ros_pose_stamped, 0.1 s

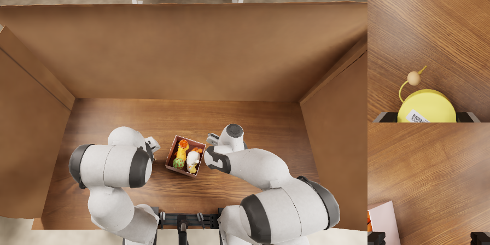R 348 -182 173, 1 1 -100, -48 -88 -1, 77. L 322 254 81, -9 -5 -99, 57 -82 0, 49. Camera 25 13 1223, 42 2 -91, 2 -100 -1
right_pose: {position: {x: 0.3483, y: -0.1821, z: 0.1732}, orientation: {x: -0.968, y: 0.250, z: -0.003, w: 0.004}}
right_gripper: {position: 0.0773}
left_pose: {position: {x: 0.3224, y: 0.2539, z: 0.0810}, orientation: {x: 0.953, y: 0.299, z: -0.050, w: 0.013}}
left_gripper: {position: 0.0487}

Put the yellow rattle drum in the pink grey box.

right_pose: {position: {x: 0.3505, y: -0.1946, z: 0.1742}, orientation: {x: -0.969, y: 0.249, z: -0.001, w: 0.002}}
right_gripper: {position: 0.0780}
left_pose: {position: {x: 0.3210, y: 0.2557, z: 0.0799}, orientation: {x: 0.953, y: 0.300, z: -0.052, w: 0.012}}
left_gripper: {position: 0.0051}
